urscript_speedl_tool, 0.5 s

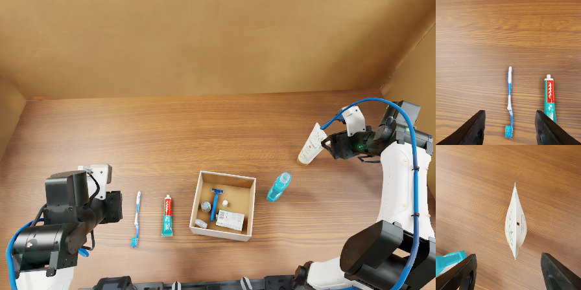R 348 625 367, -24 81 54, 93 4 37, 56. L -268 617 188, -4 83 56, 100 0 7, 43. Camera 854, 1 87 49, 100 -1 0

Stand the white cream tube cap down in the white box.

speedl(in_tool([0.029, 0.015, 0.084, -0.06, 0.06, -0.04]), a=5) # right
rq_move(108) # right
speedl(in_tool([0.000, 0.000, 0.000, 0.00, 0.00, 0.00]), a=5) # left
rq_move(140) # left
